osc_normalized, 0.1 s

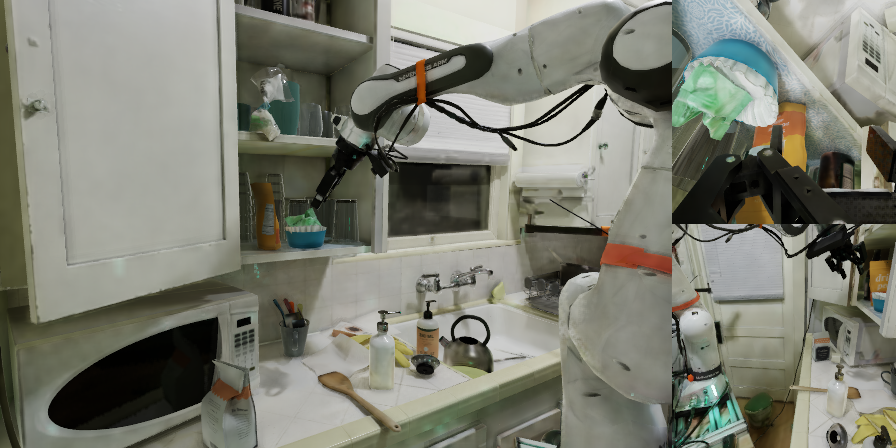R 547 -242 496, 58 -8 -81, -18 96 -22, 64. Camera 154 563 519, 39 -91 -9, -92 -40 0

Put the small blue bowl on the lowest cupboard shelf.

[-0.016, 0.012, 0.014, 0.001, -0.004, -0.002, -1.00]
